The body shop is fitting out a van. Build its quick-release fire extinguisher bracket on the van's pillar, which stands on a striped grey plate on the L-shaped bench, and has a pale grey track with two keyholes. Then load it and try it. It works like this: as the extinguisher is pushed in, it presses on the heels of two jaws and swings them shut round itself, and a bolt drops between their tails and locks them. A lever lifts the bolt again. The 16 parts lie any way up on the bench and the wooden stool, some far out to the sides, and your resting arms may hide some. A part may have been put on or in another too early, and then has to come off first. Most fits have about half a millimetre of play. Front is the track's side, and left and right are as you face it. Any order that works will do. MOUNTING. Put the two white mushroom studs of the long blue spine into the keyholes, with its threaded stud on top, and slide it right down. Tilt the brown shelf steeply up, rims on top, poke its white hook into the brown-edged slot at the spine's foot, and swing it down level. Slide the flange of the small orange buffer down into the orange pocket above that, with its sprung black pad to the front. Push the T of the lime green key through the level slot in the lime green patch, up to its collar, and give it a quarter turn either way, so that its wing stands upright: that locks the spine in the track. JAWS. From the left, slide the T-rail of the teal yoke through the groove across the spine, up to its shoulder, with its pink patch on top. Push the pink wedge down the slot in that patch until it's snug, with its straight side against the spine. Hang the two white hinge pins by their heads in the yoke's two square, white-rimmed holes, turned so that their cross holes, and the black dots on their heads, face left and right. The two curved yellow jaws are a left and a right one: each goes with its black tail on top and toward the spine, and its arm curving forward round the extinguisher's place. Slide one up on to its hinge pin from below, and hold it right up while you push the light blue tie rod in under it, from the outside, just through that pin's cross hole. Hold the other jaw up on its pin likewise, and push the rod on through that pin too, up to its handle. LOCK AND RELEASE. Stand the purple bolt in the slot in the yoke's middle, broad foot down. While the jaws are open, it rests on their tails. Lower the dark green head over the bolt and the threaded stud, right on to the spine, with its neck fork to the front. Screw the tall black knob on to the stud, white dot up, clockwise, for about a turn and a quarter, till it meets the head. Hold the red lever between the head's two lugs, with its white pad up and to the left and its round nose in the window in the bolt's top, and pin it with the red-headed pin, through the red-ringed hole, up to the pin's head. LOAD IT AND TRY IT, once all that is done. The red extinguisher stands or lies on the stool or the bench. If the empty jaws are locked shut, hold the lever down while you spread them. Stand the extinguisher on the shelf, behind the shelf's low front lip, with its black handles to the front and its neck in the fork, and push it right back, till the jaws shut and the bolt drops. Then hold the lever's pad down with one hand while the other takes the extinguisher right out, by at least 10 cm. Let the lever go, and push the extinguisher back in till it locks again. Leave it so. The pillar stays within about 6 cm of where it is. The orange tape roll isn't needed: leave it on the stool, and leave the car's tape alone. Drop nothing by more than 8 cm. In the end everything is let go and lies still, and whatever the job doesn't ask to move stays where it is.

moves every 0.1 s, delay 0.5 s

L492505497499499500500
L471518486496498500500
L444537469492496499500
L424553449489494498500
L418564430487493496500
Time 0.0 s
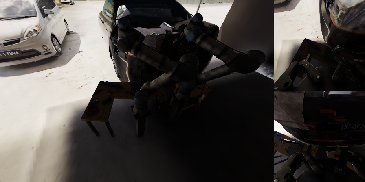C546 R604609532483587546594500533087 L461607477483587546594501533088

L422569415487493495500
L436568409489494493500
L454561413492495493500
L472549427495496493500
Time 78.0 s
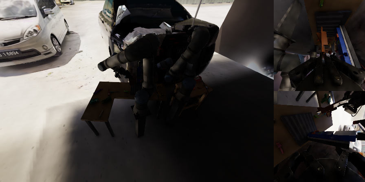C546 R523682509426564523442423527087 L484676476579562497504500600010

R501512500
R501510500
R500510500
R500511500
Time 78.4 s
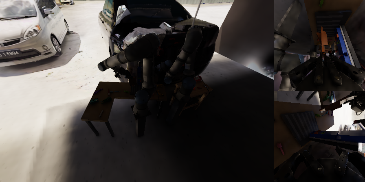C546 R523688509427564524442423526087 L484676476579562497504500600010

R500510500
R500509500
R500508500
R500507500
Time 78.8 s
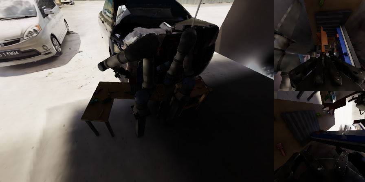C546 R523692509427564524442423527087 L484676476579562497504500600010

R500506500
R500505500
R500505500
R500505500
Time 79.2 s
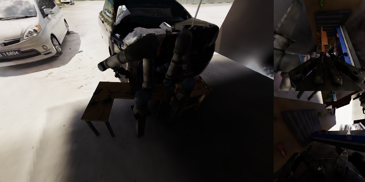C546 R523696509427564524441423527087 L484676476579562497504500600010

R500504500
R500503500
R500503500
R500503500
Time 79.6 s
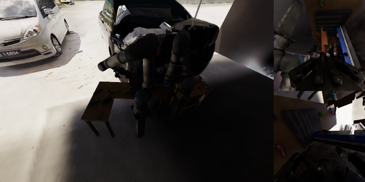C546 R523698509427564524441423527087 L484676476579562497504500600010

R500503500
R500503500
R500503500
R499503500
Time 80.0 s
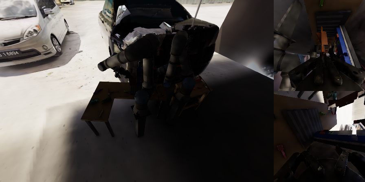C546 R523700509427564524441423527087 L484676476579562497504500600010

R499502500
R499503500
R500502500
R500503500
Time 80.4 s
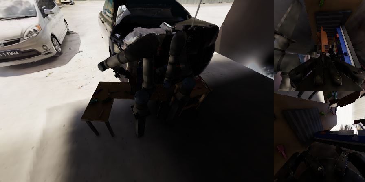C546 R523701509427564524441423527087 L484676476579562497504500600010

R500502500
R500502500
hold
hold
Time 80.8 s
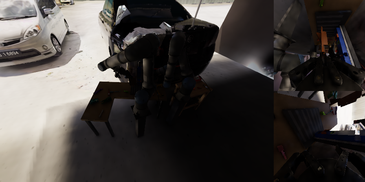C546 R523702509427564524441423527087 L484676476579562497504500600010

hold
L503503502501500500490
L510512507506499501490
L520524514513498502490
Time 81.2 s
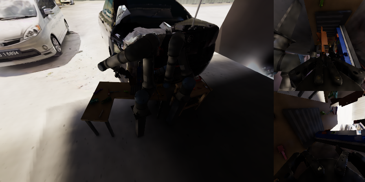C546 R523702509427564524441423527087 L484676476579562497504500600010

L529532518519497504490
L535534520521498505490
L537531519522498505490
L535525516521499505490
L530518511518499504490
L520511507512500503490
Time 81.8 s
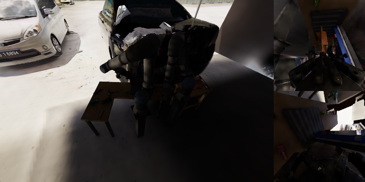C546 R523702509427564524441423526087 L488681480578563505502490600010

L510505503506500501490
L502501501
hold
hold
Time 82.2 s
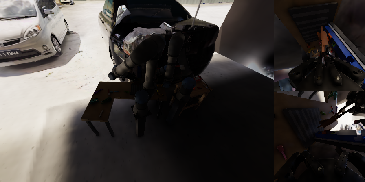C546 R523702509427564524441423526087 L501692486573564524501464593010

hold
L500500501
L500500502
L500499503
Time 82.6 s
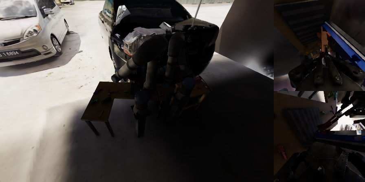C546 R523702509427564524441423526087 L504694487572563529502457590010

L500499503
hold
hold
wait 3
L500500501
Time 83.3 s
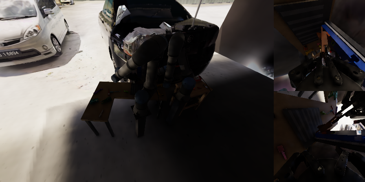C546 R523702509427564524441423526087 L504694488572563529501457590010

L500500502
L500500503
L500500502
L500500502
L500499502
L500499502
L500499502
L500500502
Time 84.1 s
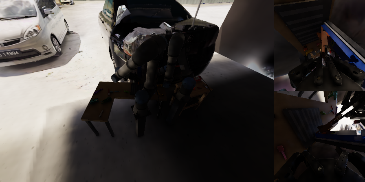C546 R523702509427564524441423526087 L504694489572563529502457590010

L500500503
L500500502
L500499502
hold
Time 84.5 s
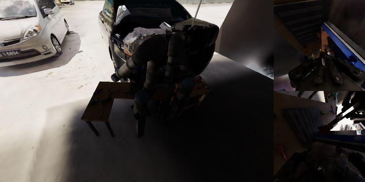C546 R523702509427564524441423526087 L504693490572563529502457590010

hold
hold
hold
L500501499500501499490
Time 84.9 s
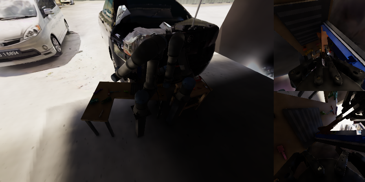C546 R523702509427564524441423526087 L504693491572563529502457590010

L500501498501501499490
L500502498503501499490
L500501498
L500501498503500499490
L500501498
L500502497503500500490
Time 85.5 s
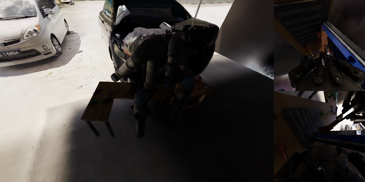C546 R523702509427564524441423526087 L504693491572563529502457590010

L501502497
L500502497503500500490
L500501498503500500490
L500501498504500500490
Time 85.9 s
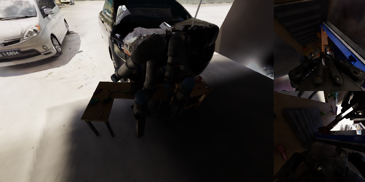C546 R523702509427564524441423526087 L504694490573561530502453588010

L501501498
L500501498502500500490
L500501498502500500490
L500501498503500500490
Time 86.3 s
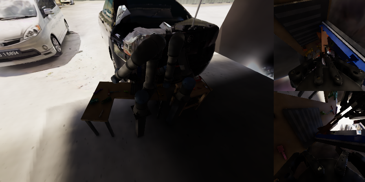C546 R523702509427564524441423526087 L504694489573560532502451587010

L500501498
L500502497503499500490
L500502497
L500502498503500500490
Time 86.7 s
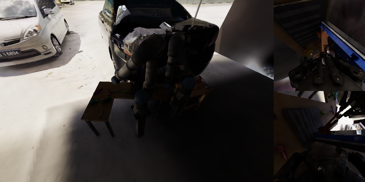C546 R523702509427564524441423526087 L504695488573559534502448586010

L500501499
L500501498503500500490
L500501498
L500501498503500500490
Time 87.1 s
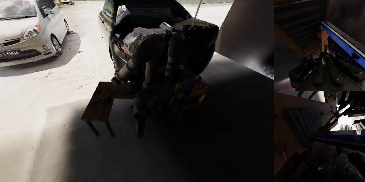C546 R523702509427564524441423526087 L504695488573558536502446584010

L500502498503500500490
L500502497503500499490
L500502497503500499490
L500502498503500500490
